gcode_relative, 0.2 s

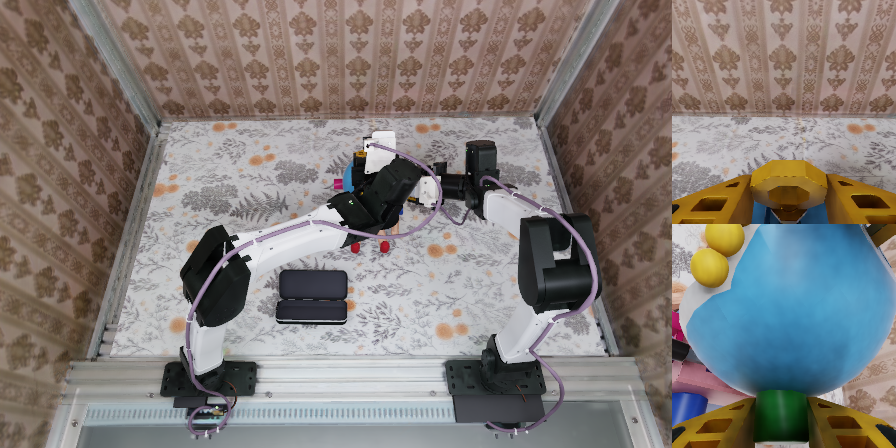R 407 -133 154, 36 86 -37, 71 0 70, 24. L 401 -55 268, 97 2 -26, 3 -100 1, 34. Camera -154 6 958, 49 2 -87, 0 -100 -3

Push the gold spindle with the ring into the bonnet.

T1 G91 G1 X0.0 Y0.0 Z0.0 A0.0 B0.0 C0.0 S0.0
T2 G91 G1 X0.1 Y-0.1 Z-0.4 A-0.3 B-0.2 C-0.5 S0.0
